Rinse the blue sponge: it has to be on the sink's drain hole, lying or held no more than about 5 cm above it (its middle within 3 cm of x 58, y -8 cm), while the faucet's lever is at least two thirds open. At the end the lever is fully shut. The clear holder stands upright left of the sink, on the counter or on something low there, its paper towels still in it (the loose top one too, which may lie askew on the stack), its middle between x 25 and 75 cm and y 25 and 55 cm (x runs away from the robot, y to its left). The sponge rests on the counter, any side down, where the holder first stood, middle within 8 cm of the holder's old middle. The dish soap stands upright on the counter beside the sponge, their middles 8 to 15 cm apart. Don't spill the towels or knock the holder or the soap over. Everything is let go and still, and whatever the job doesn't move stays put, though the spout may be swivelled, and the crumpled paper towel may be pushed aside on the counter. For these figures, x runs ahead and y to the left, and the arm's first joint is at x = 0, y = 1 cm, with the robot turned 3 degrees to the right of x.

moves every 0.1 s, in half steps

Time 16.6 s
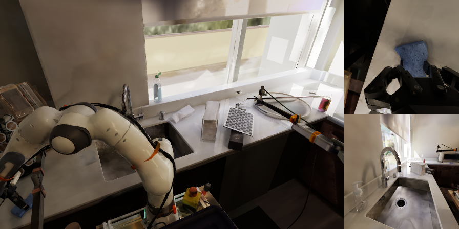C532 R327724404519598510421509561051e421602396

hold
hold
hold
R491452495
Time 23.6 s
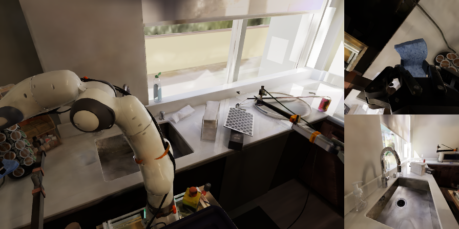C532 R331655397511598514409504542048e443579395

R538330484496488502490
R544332486494488500490
R532380489494492500490
R520428491494496500490
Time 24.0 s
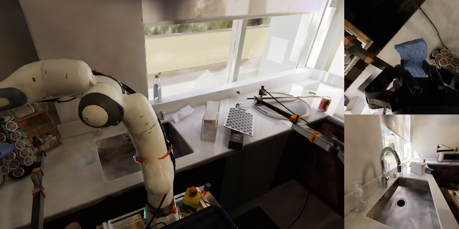C532 R336633396509599514407503536048e449575394

R507470493
R501492493
R500496494
R500494494
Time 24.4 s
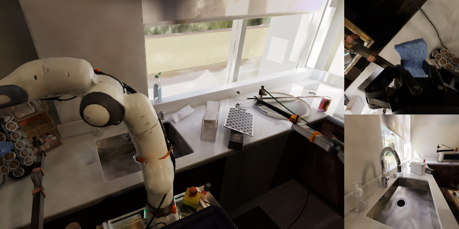C532 R337632395509599513407504536048e450575394

R498492496
R496492499
R497494500
R497498500
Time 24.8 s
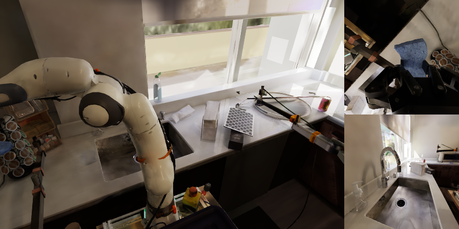C532 R337631395509599512407504536048e449575394

R497500500
hold
hold
hold
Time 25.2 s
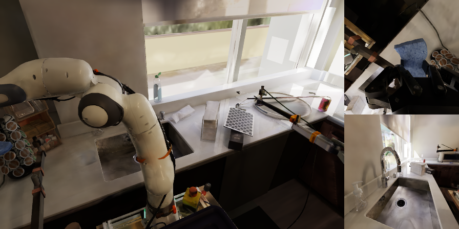C532 R337631395509599512407504536048e449575394

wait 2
R528464508501494501490
R557430516501488501490
R581420525500484503490
R595422533500484503490
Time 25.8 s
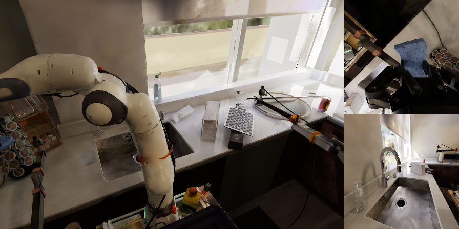C532 R342623396509599512405504531048e453573395

R604440539500484503490
R590468533501488501490
R593490536501488501490
R596504542501488501490
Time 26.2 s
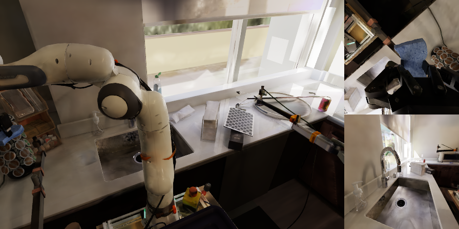C532 R353615401508599512403504525048e465568396

R601510547501486501490
R586512543503488503490
R583520546503488506490
R582530551504488507490
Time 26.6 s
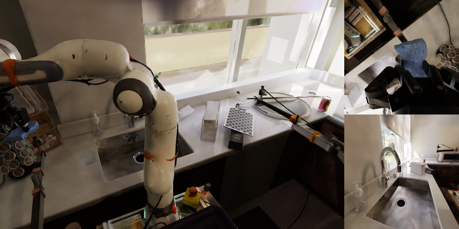C532 R365615407509599512402507519048e476565397

R585538556506486508490
R573534551506488508490
R572542555507490510490
R569548558509490508490
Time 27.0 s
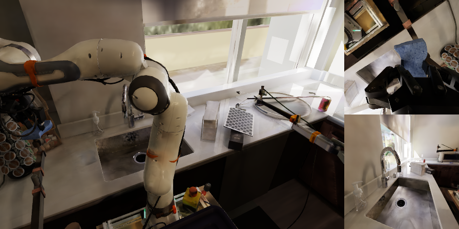C532 R374618413508599511401506515048e487564398

R572558564509488508490
R561552555509490508490
R558556555509490508490
R555562558509492508490
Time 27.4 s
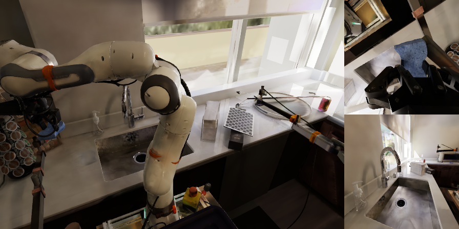C532 R382625421508599512401506511048e496564399

R557568562511490508490
R548560554510492507490
R548564554510492507490
R544568556510492510490
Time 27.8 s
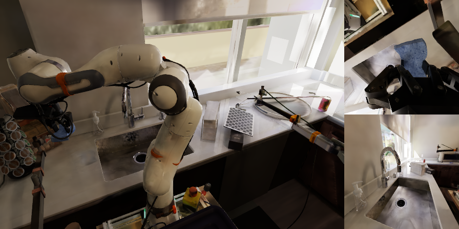C532 R388633428507599513401506509048e502565399

R545574563510492510490
R541564553509492508490
R542566551510492507490
R541568553510492507490
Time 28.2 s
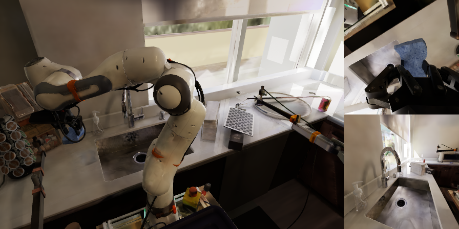C532 R393642435507599514400506507048e506566400

R542574557511492508490
R536564549510494507490
R538564550510492507490
R539564551510492507490
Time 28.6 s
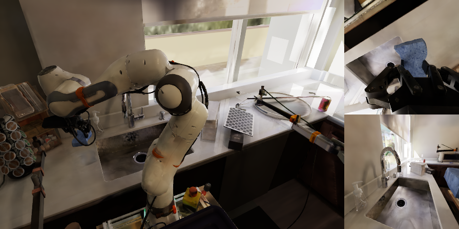C532 R398651443507599516400506506048e508566400

R542572557511492508490
R538560547509492508490
R539562546509492508490
R538564547509490508490
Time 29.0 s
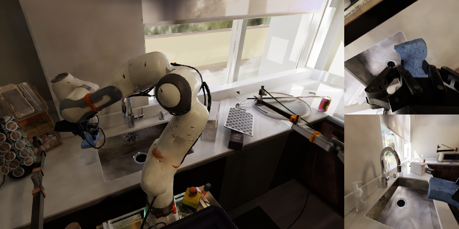C532 R403660450506598517400505505048e509566400

R541570553510490507490
R536560543510490507490
R536562543510490507490
R534564546510490507490
